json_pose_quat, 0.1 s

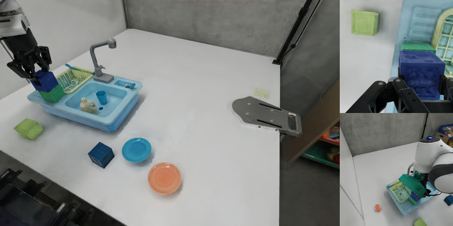R 488 265 190, -3 -1 -100, 98 21 -3, 46. Camera 205 -344 543, 64 27 -72, 40 -91 2
{"arm": {"position": [0.488, 0.265, 0.190], "rotation": [0.007, -0.629, -0.778, 0.013], "gripper": 0.046}}

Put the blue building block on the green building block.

{"arm": {"position": [0.492, 0.267, 0.190], "rotation": [0.001, -0.628, -0.778, 0.002], "gripper": 0.006}}
